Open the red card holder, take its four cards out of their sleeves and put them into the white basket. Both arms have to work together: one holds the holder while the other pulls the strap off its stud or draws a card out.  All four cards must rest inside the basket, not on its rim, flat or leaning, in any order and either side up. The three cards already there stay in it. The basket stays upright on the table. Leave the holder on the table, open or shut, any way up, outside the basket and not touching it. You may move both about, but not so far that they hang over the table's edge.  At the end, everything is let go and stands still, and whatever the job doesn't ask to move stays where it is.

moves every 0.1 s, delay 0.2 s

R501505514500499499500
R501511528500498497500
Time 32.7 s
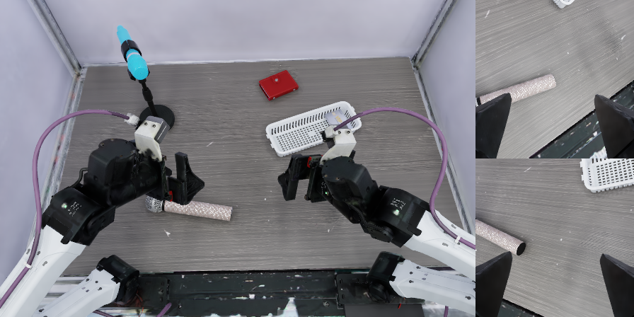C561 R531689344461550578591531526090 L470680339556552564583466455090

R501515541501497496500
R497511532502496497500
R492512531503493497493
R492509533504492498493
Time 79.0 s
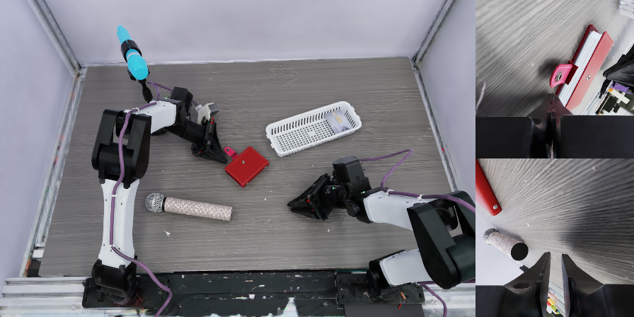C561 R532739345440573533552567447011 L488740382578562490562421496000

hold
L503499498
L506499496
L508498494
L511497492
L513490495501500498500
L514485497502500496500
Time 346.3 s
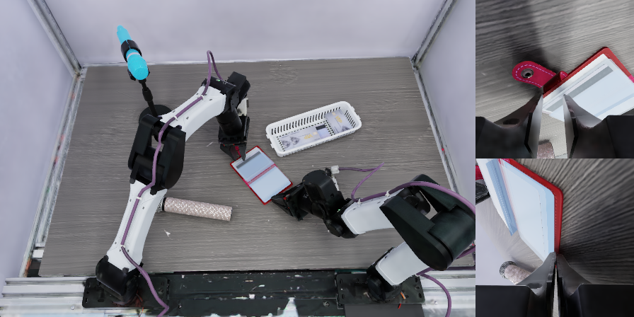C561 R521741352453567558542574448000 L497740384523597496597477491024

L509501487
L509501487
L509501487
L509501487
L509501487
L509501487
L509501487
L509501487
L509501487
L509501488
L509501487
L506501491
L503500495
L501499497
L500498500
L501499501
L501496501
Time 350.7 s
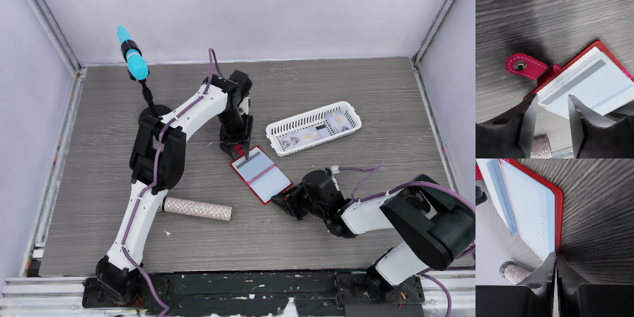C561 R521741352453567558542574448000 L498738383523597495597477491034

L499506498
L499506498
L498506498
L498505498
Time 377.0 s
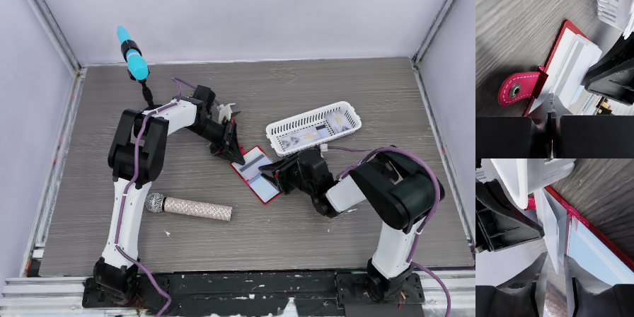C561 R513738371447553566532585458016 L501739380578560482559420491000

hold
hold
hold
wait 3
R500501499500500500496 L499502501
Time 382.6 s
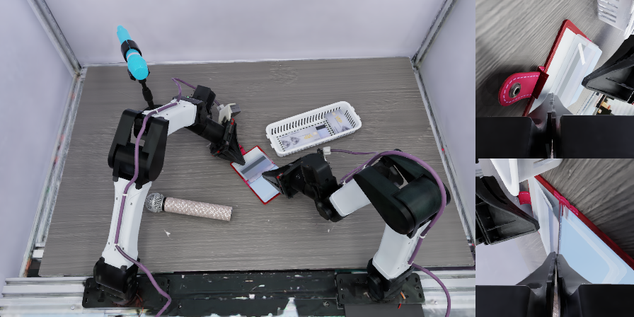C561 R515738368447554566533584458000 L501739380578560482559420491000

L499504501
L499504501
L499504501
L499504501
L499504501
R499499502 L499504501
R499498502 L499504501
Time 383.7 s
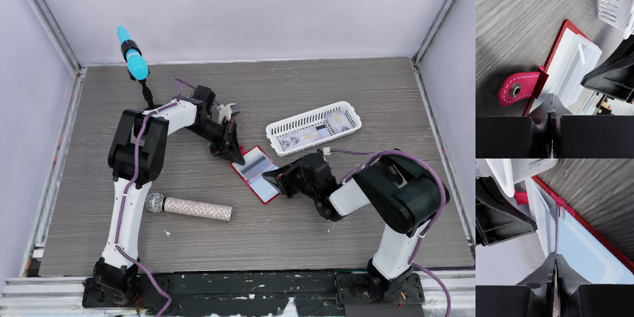C561 R515738369447554565533584457000 L501739380578560482559420491000

R500500500501500501514 L499504501
R500500500501500501510 L499504501
R500500501501500501511 L499504501
R500502500 L499504501
R499503501 L499504501
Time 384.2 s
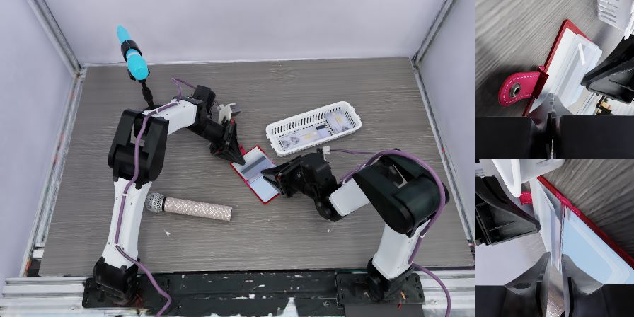C561 R515737369446553566533585458011 L501739380578560482559420491000

R498503502 L499504501
R497503504 L499504501
R497503504 L499504501
R498503502 L499504501
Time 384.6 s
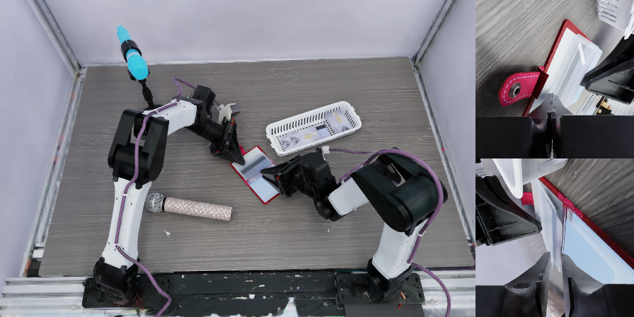C561 R514737370446552566532585459011 L501739380578560482559420491000

R500502501 L499504501
R501503500 L499504501
R502503499 L499504501
R501504498499501499495 L499504501
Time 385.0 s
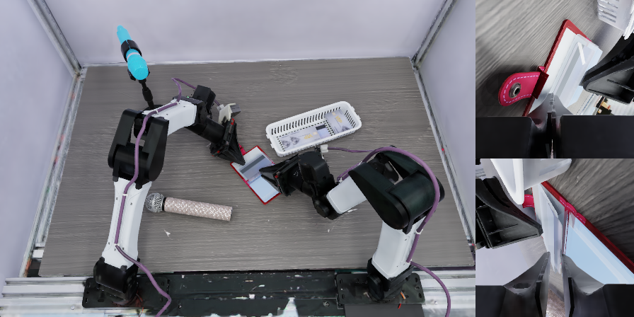C561 R514738371446552566532585459011 L501739380578560482559420491000

R502505498499501499495 L499504501
R502504498499501499490 L499504501
R502503499 L499504501
R502502499 L499504501
R502502499 L499504501
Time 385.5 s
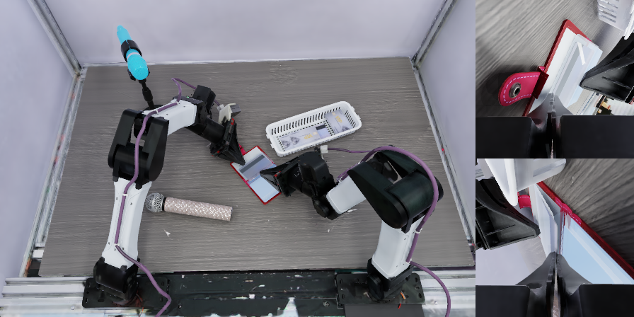C561 R514739370446553565533585458000 L501739380578560482559420491000

R502501499 L499504501
R502502499 L499504501
R502502499 L499504501
R502501499 L499504501
R502501499 L499504501
R501501498 L499504501
R501501498 L499504501
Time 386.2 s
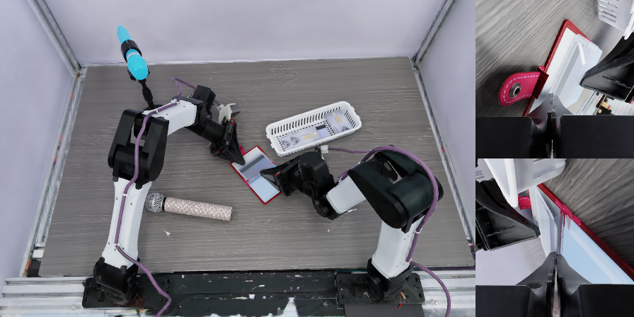C561 R514739371447553566533585458000 L501739380578560482559420491000

R501501498 L499504501
L499504501
L499504501
L499504501
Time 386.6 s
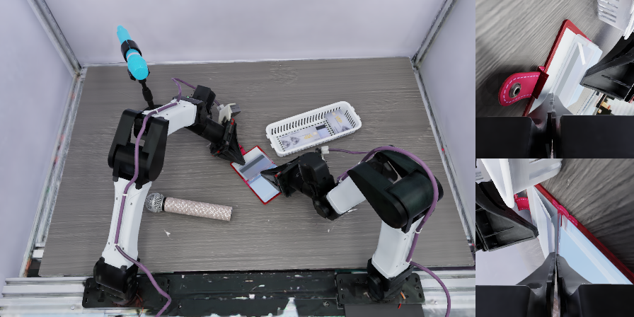C561 R514739370447554566533584457000 L501739380578560482559420491000

L499504501
L499504501
L499504501
R501500498 L499504501
R502501497 L499504501
R502500497500499500514 L499504501
R501500498500499500509 L499504501
R500498499499499499516 L499504501
R500501498498499498507 L499504501
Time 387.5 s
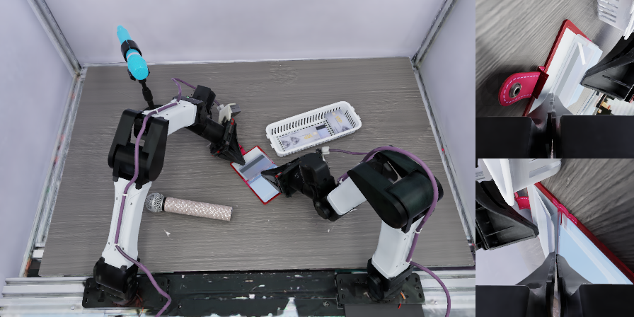C561 R514738370447552567532585459005 L501739380578560482559420491000

R500501499498499498507 L499504501
R500504499497499498500 L499504501
R499504501497499498500 L499504501
R498504502497499498500 L499504501
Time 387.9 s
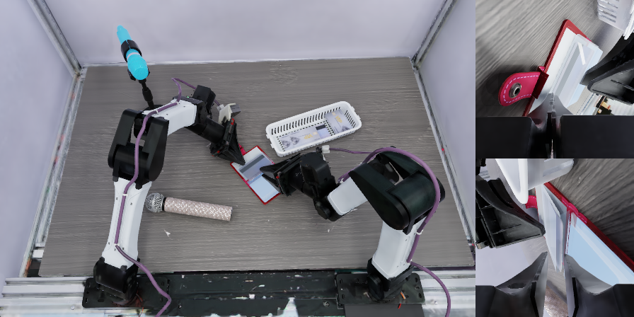C561 R514737371446551567531586460016 L501739380578560482559420491000

R497504503497499498500 L499504501
R496504503497499498500 L499504501
R496503503497499498500 L499504501
R496503503 L499504501
R496503503 L499504501
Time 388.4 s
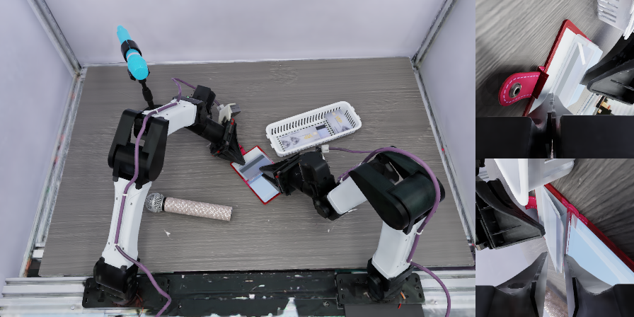C561 R514737371447552567531586459016 L501739380578560482559420491000

R497503502 L499504501
R497502502 L499504501
R497502502 L499504501
R497502502 L499504501
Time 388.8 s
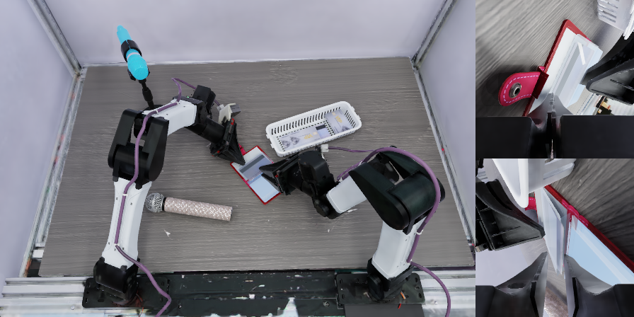C561 R514737371447552567532585458016 L501739380578560482559420491000

R498502502 L499504501
R498502501 L499504501
R498501500 L499504501
L499504501
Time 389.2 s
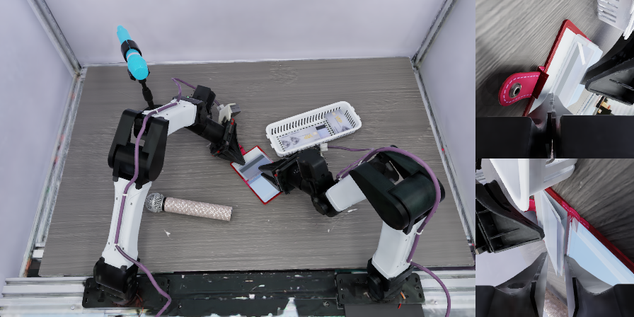C561 R514738372447554566532584457016 L501739380578560482559420491000

L499504501
L499504501
L499504501
L499504501
L499504501
R499501501 L499504501
L499504501
L499504501
L499504501
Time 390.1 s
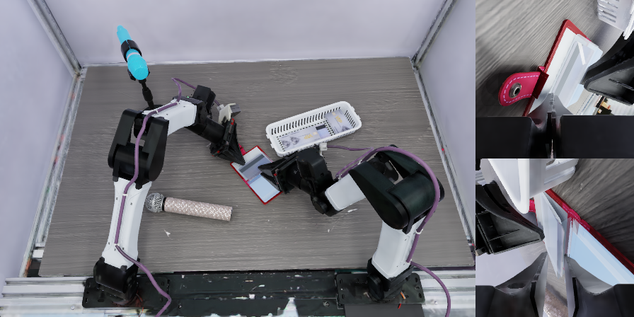C561 R513738372447554566533584457016 L501739380578560482559420491000

L499504501
R500500499501500500494 L499504501
R501501499501500500494 L499504501
R501501498501500500493 L499504501
R501499499 L499504501
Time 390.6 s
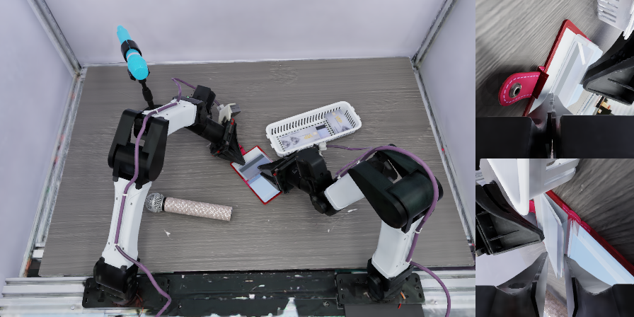C561 R513738372447554565533584457013 L501739380578560482559420491000

R502500498 L499504501
R502499498 L499504501
R502499498501500501492 L499504501
R502499498501500501492 L499504501
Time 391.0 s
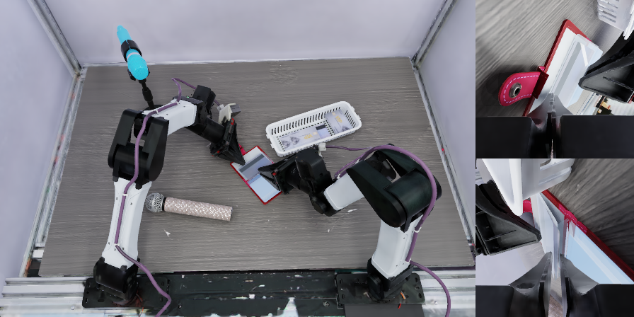C561 R513739372447554565534584457007 L501739380578560482559420491000

R502501497 L499504501
R502501497 L499504501
R503501498 L499504501
R502501498 L499504501
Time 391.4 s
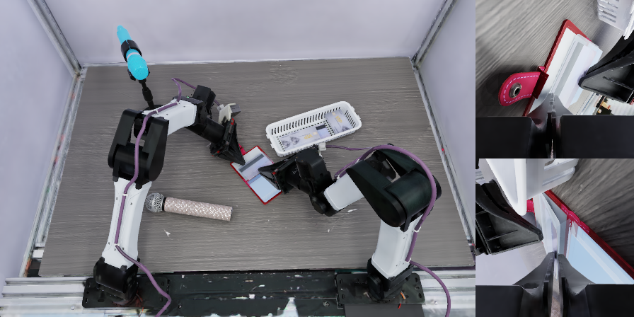C561 R513738372447554566533584458003 L501739380578560482559420491000

R502500498 L499504501
L499504501
L499504501
L499504501
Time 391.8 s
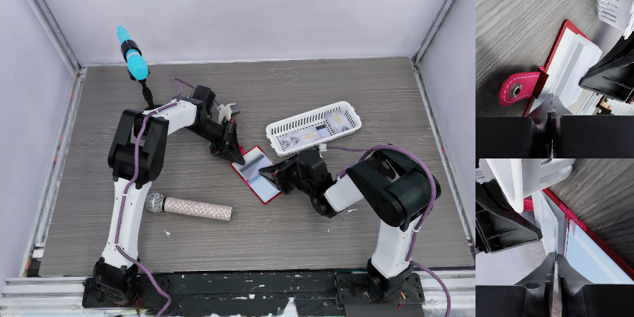C561 R513739372447553566533585458002 L501739380578560482559420491000

L499504501
L499504501
L499504501
L499504501
L499504501
L499504501
L499504501
L499504501
R502500498 L499504501
R504500495 L499504501
R507499492 L499504501
R509499490 L499504501
R510499489 L499504501
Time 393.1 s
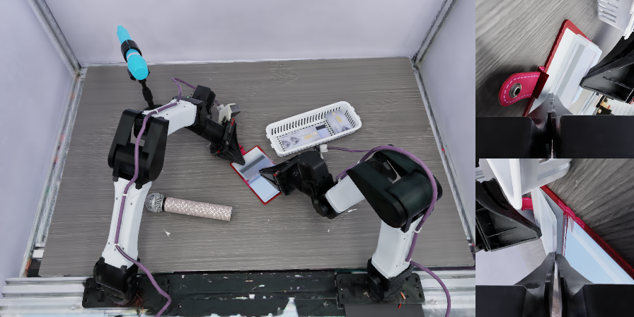C561 R514738371447553566533585458002 L501739380578560482559420491000

R510499489 L499504501
R509498488 L499504501
R509498488 L499504501
R509498489 L499504501
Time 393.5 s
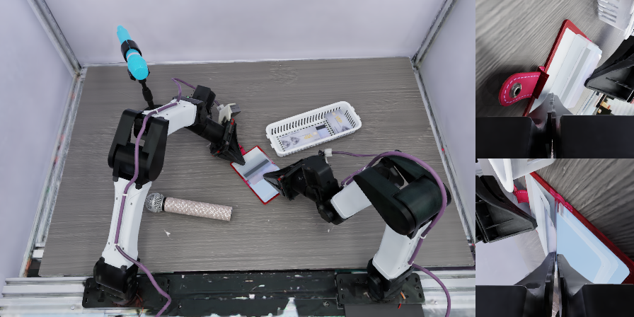C561 R516738367447553566533585458002 L501739380578560482559420491000

R509497491 L499504501
R509496491 L499504501
R509496491 L499504501
R508491491498500498499 L499504501
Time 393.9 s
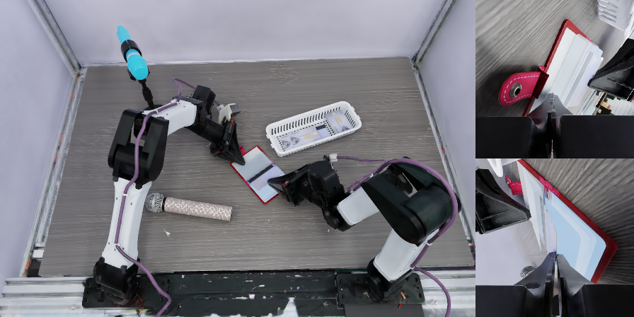C561 R519737363447554565533584458002 L501739380578559482559420491000

R508485493495500496499 L499504501
R506480495493500495499 L499504501
R504476499493500494499 L499504501
R500482504495500496499 L499504501
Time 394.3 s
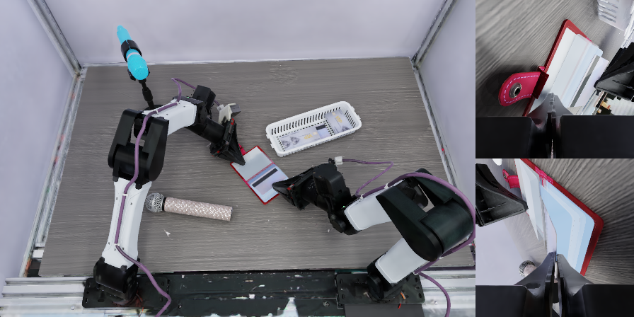C561 R522735359448557564535582455002 L501739380578559482559420491000

R499489505497501497499 L499504501
R499496505 L499504501
R498496506 L499504501
R496490510502501502499 L499504501
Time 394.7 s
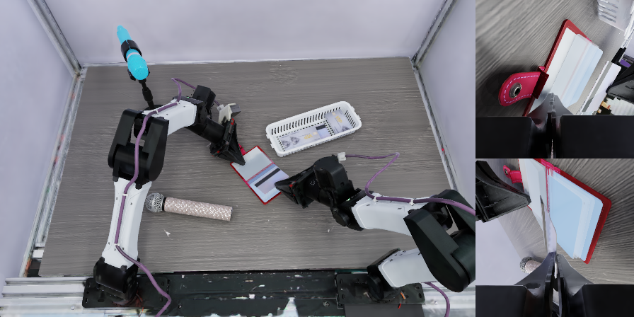C561 R524731357450563560539578451002 L501739380578559482559420491000

R495487513504501503499 L499504501
R495487513504501503499 L499504501
R495489510504500502499 L499504501
R497494507 L499504501
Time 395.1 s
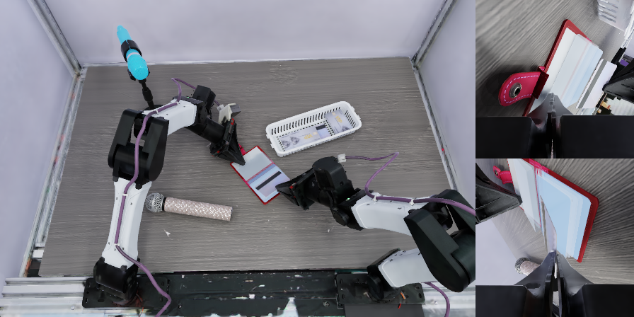C561 R524732357451565559540576449002 L501739380578559482559420491000

R498497504 L499504501
R499499503 L499504501
R499499502 L499504501
L499504501
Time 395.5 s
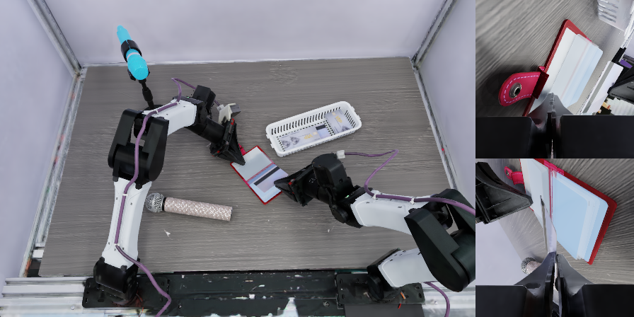C561 R523730358450563560539578451002 L501739380578559482559420491000

L499504501
L499504501
L499504501
L499504501
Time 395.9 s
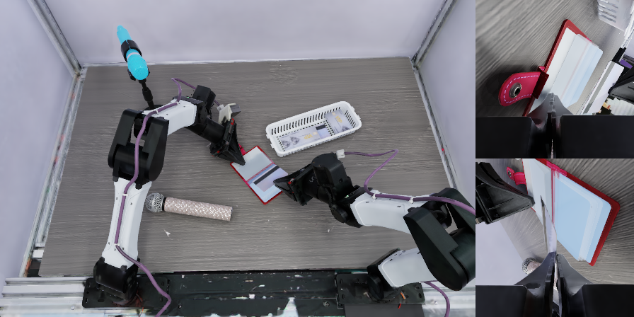C561 R523730359450562561538578451002 L501739380578559482559420491000

L499504501
R507485510496504498499 L500492500
R513469521493508497499 L500480500
R520465531491510496499 L500476501
R525471531490510495499 L500472501
R527492521486508493499 L501469501
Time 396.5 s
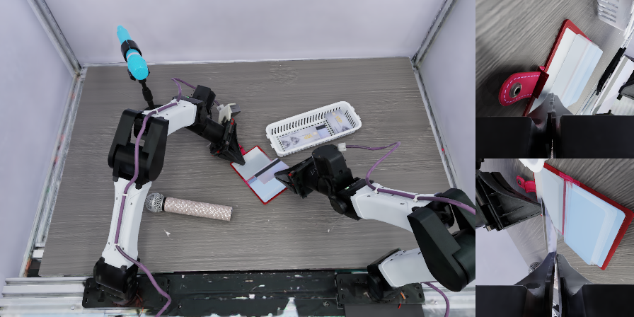C561 R523723365453562563537578450001 L500739380578560482560420491000

R528508517483507492499 L503468502502500497500
R526513518482506492499 L503467502502500496500
R525511519483506493499 L504467503503500495500
R524508522485506494499 L505460503503500495500
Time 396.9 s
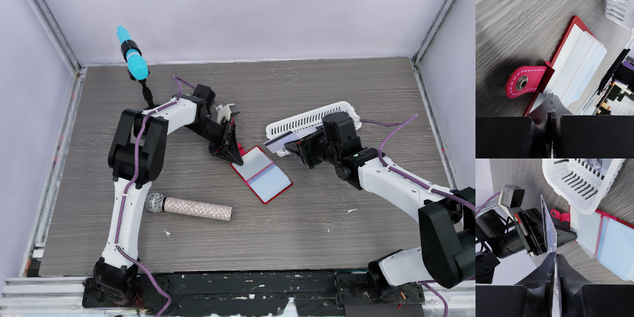C561 R531714379463566565533575443001 L499739379575563481563423493000

R523508521486505495499 L505453503503500495500
R521510519486505496499 L505449503503500495500
R516512510488503497499 L506448504504500494500
R513515505489503497499 L509442506505501491500
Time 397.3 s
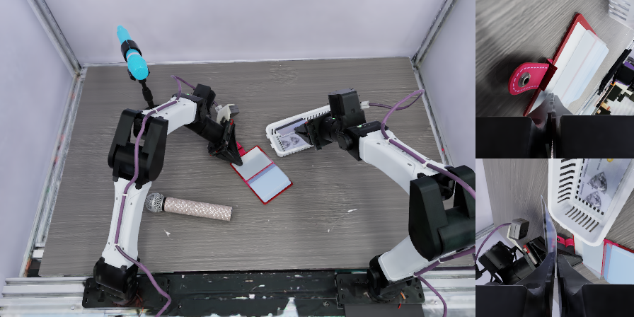C561 R538713390471573562531568434001 L498740379573565481565425494000

R510517501490502497499 L511439507506501489500
R509516502490503497499 L512437508507501488500
R509515502491503498499 L512438507506500488500
R508513500492502498499 L512439507506500488500
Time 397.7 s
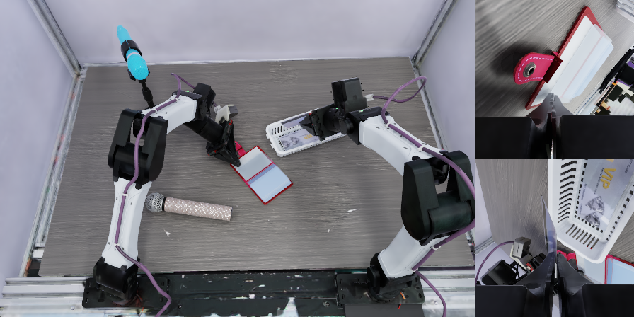C561 R541715396475578558530563428001 L497739378571568479568427495000

R507512499493502498499 L513439508507500487500
R507511499494502498499 L513439508507500487500
R507511499494502498499 L513439508507500487500
R507510499494503498499 L513438508507500487500
